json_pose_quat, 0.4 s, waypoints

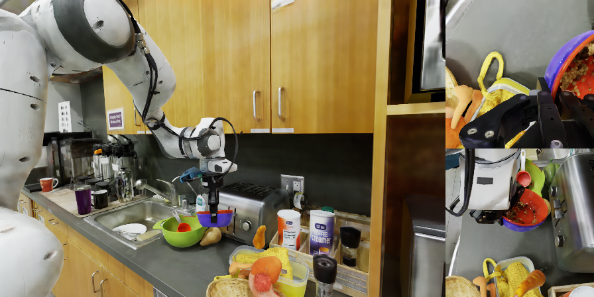R 554 -31 177, -3 -2 -100, 89 45 -3, 7. Camera -91 -391 489, 89 44 -9, 44 -90 -3
{"arm": {"position": [0.554, -0.031, 0.177], "rotation": [0.006, -0.522, -0.853, 0.014], "gripper": 0.007}}

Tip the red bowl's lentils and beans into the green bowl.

{"arm": {"position": [0.571, 0.019, 0.205], "rotation": [0.062, -0.395, -0.906, 0.137], "gripper": 0.000}}
